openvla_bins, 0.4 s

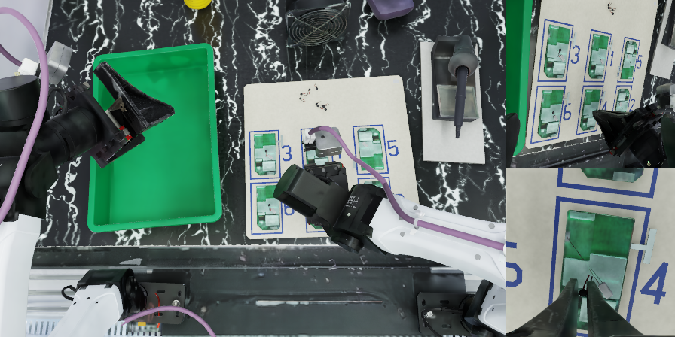R 122 58 822, -5 -26 97, 99 -15 1, 4. L -156 -70 659, 49 -46 74, 65 -37 -66, 87. Camera 850, -8 -30 -95

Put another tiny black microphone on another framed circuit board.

128 128 128 129 128 128 4 128 128 128 128 128 128 254
